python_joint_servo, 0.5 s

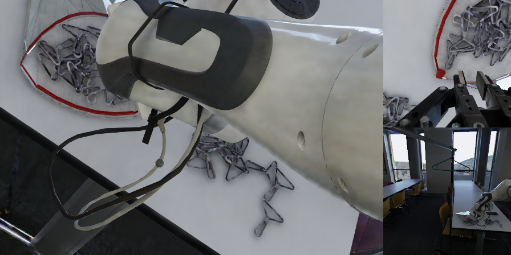R joints -3 39 -9 -106 15 162 52, 699 -166 77, 30 -8 -95, 93 25 28, 22. Camera 302 210 696, 38 -52 -76, -22 -85 47
arm.servo_j([-0.059, 0.675, -0.163, -1.846, 0.267, 2.831, 0.915])
arm.gripper.move(0.022)

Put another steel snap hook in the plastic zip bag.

arm.servo_j([-0.182, 0.555, -0.131, -1.984, 0.263, 2.753, 0.688])
